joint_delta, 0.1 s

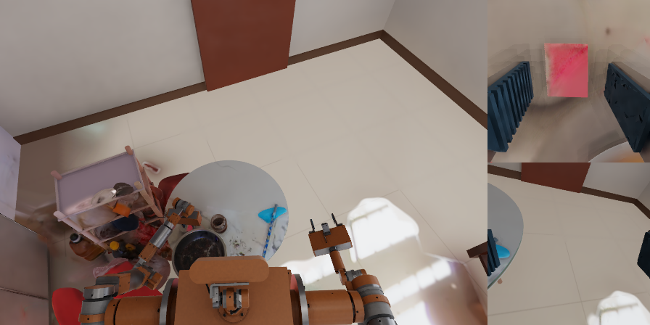R joints 70 -69 -85 -119 14 29 -9, 391 -382 258, 94 2 -35, 13 -95 29, 88. L joints -107 -89 123 -78 -11 91 -23, 475 274 30, 0 0 -100, -15 -99 0, 46. Camera -81 -42 1470, 55 1 -83, -3 -100 -2

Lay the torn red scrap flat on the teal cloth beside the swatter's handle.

L498499502513499491506499
